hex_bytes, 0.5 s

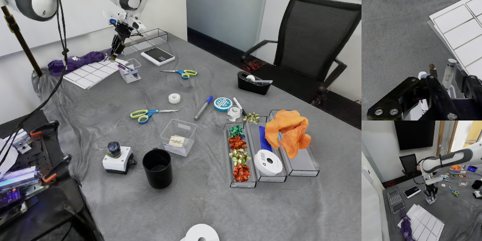R -357 483 1015, -53 81 -24, -40 1 92, 31. Camera 617, -3 68 74, 100 5 0

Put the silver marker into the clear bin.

7FE7FC802800800800A99
